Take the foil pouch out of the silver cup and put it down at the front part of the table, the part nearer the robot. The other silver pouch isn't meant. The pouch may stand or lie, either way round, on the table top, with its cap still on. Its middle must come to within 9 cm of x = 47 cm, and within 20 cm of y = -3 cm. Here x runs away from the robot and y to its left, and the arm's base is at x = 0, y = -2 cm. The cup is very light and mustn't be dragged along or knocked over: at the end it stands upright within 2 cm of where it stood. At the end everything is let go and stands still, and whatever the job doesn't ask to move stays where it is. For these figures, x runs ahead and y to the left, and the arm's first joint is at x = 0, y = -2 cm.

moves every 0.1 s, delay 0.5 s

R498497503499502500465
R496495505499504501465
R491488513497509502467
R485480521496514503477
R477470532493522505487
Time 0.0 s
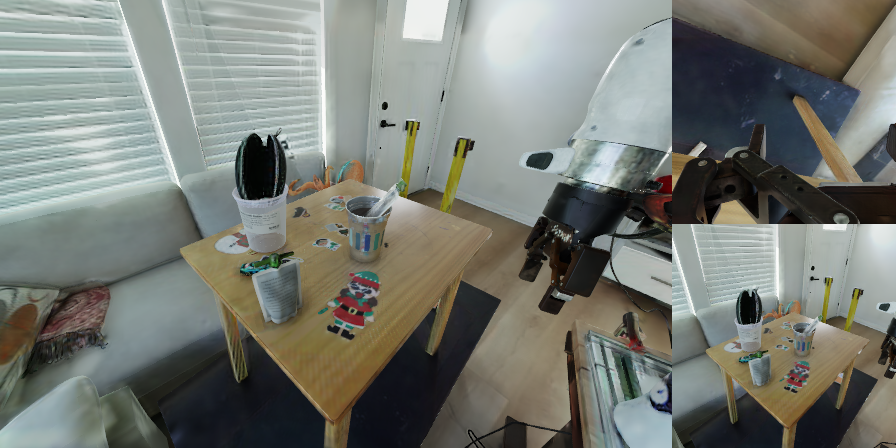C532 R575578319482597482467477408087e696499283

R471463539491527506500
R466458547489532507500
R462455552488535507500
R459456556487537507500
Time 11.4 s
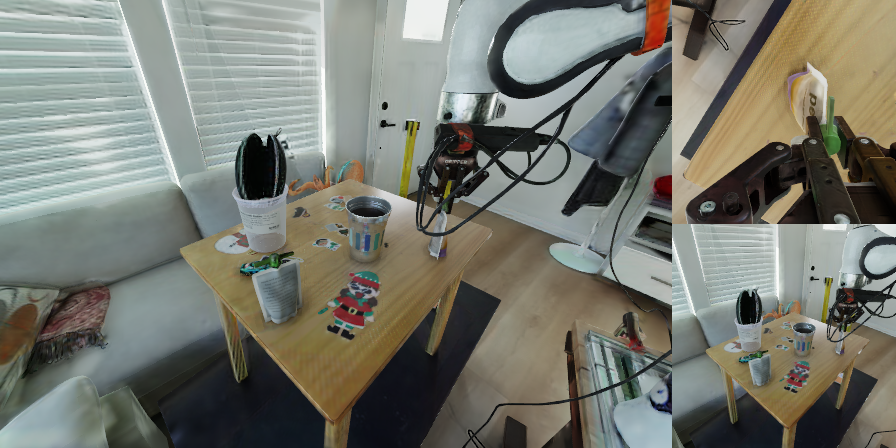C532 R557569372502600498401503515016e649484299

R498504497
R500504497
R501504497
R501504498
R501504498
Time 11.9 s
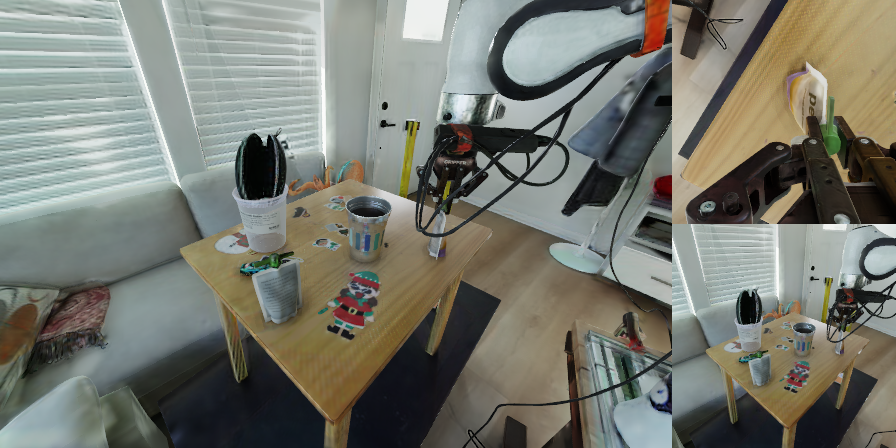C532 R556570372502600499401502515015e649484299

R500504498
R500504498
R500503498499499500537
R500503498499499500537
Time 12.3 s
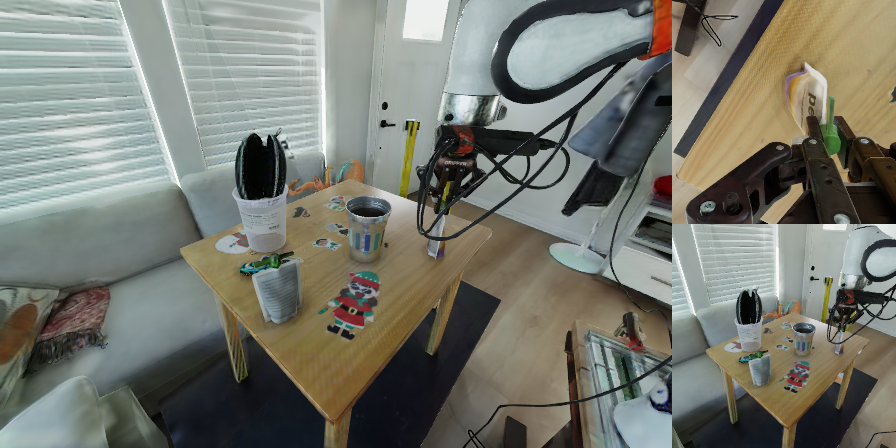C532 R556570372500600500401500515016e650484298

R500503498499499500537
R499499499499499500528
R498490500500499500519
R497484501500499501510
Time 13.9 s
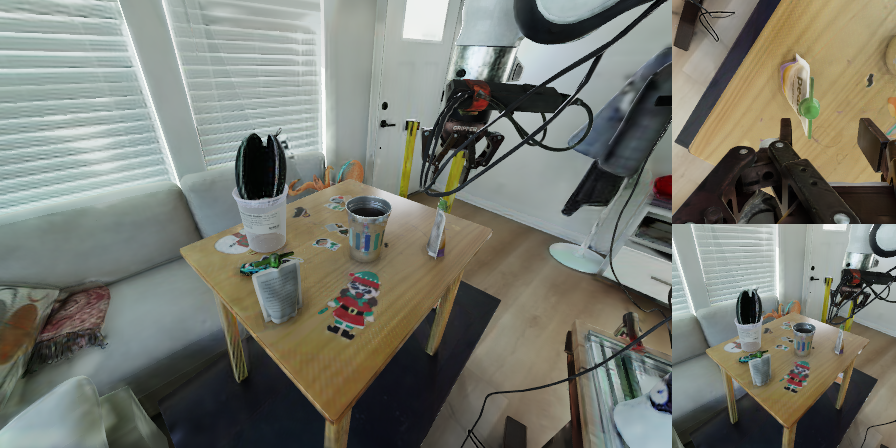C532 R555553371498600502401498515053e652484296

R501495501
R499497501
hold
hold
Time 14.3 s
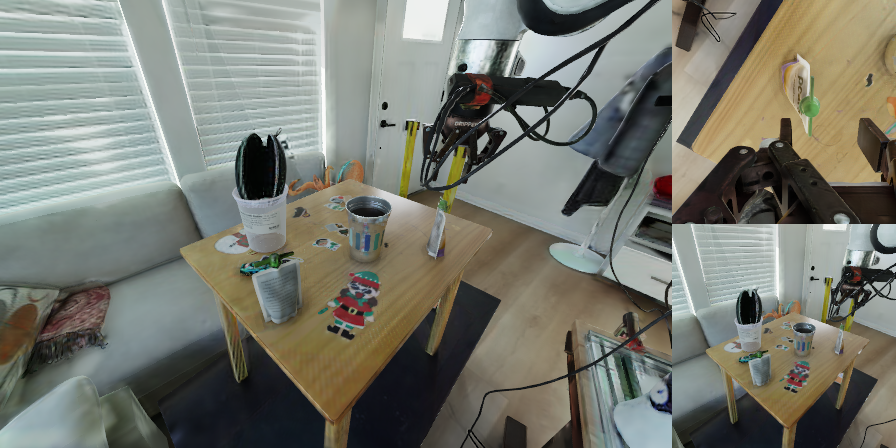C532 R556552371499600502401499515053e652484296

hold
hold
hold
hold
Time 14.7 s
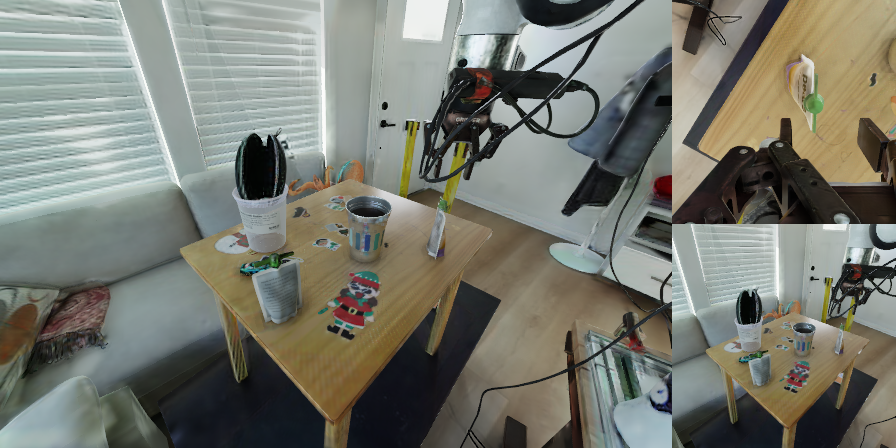C532 R556551372500600500401500515053e651484297

hold
hold
hold
hold
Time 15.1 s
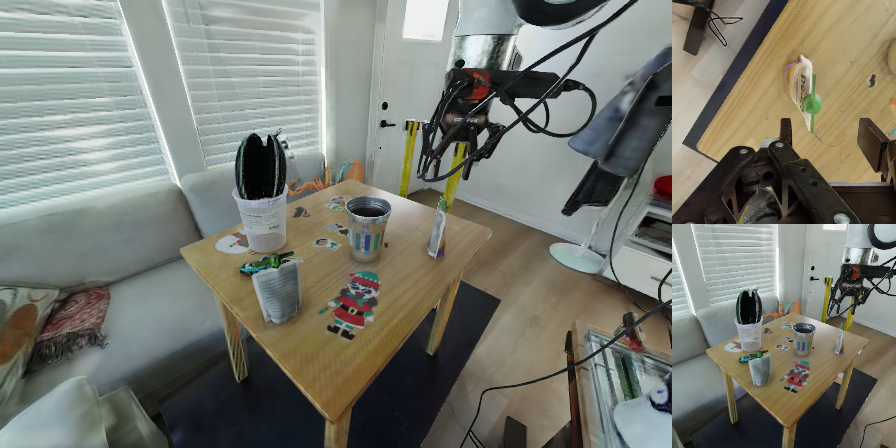C532 R556551372501600500401501515053e650484298

hold
hold
hold
hold
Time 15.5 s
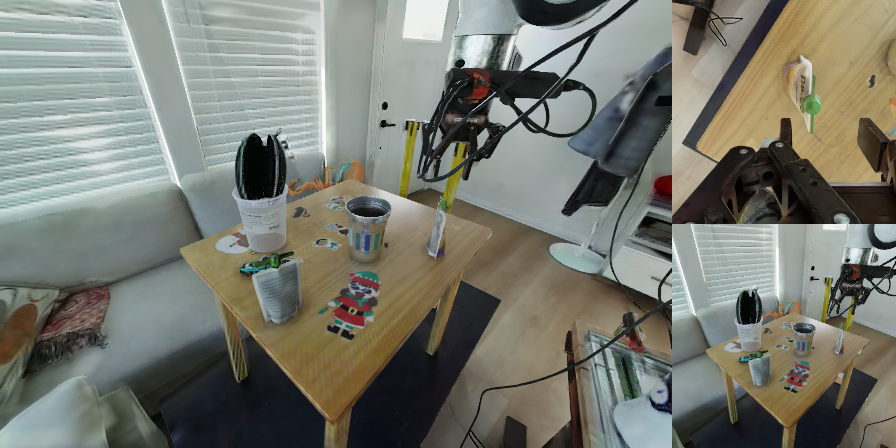C532 R556551372501600499401501514053e651484298

hold
hold
hold
hold
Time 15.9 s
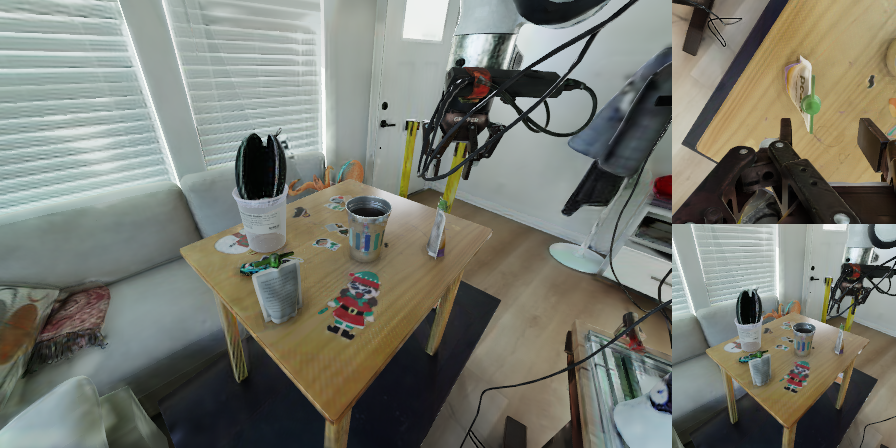C532 R556551371500600499401500515053e651484298

done
